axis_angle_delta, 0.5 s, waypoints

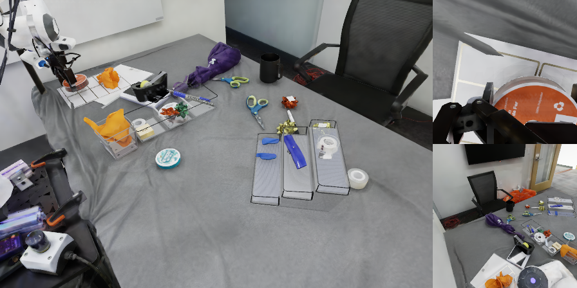R 327 499 45, -3 -1 -100, -26 97 0, 86. Camera 265 -723 632, 39 62 -68, 81 -58 -6

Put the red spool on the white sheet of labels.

position: 0.5 0.9 -3.0; rotation: 0.13 -0.93 -0.33 1.8; gripper: 4.7
